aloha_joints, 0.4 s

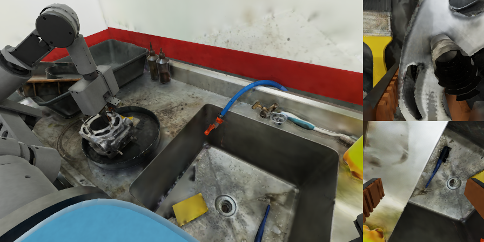R joints 36 71 -95 -60 -97 53, 311 -178 433, 0 0 -100, -43 90 0, 68. L joints -38 4 -117 -108 117 34, 287 498 406, 0 0 -100, -94 -34 0, 28. Base. Head 35 46. Camera 94 36 788, 56 45 -70, 58 -81 -6
[-0.659, 0.078, -2.047, -1.889, 2.034, 0.597, 0.42, 0.637, 1.243, -1.664, -1.048, -1.693, 0.919, 1.00, 0.000, 0.000, 0.000, 0.619, 0.801]

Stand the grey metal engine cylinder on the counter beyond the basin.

[-0.730, 0.124, -1.995, -1.935, 2.094, 0.581, 0.00, 0.637, 1.243, -1.664, -1.048, -1.693, 0.919, 1.00, 0.000, 0.000, 0.000, 0.618, 0.800]
